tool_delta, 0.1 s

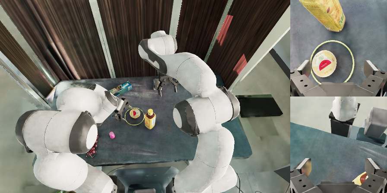R 127 766 556, 20 74 -64, -94 -3 -33, 85. L -124 970 541, 49 87 5, -42 28 -86, 85. Camera 1111, -1 82 57, 100 1 0

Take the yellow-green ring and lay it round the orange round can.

R499500500500500500499 L505503496500501500501
